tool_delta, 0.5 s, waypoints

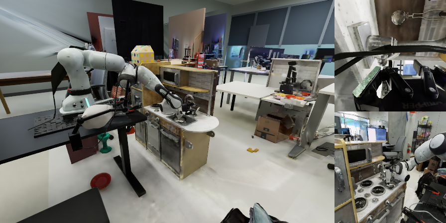R 260 498 1307, 90 14 41, 13 -99 6, 55. Camera 590, 0 38 93, 100 0 0

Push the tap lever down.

R502503500500500499501
